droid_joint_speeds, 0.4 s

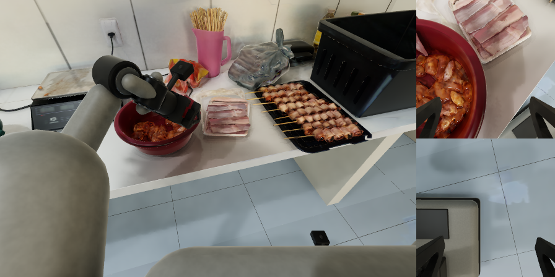R joints 47 31 9 -119 17 49 -1, 236 -282 -252, 29 -1 -96, 0 -100 1, 89. L joints -14 38 -4 -137 56 84 5, 521 130 181, 53 -37 -76, -57 -82 0, 89. Torso joints 687. Base. Camera 66 60 541, 70 1 -71, 0 -100 -1

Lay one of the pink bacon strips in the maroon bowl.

[0.00, 0.00, 0.00, 0.00, 0.00, 0.00, 0.00, 0.01, 0.00, 0.00, 0.00, 0.00, 0.00, 0.00, 0.00, 0.01, 0.000, 0.047, 0.016, -0.051]
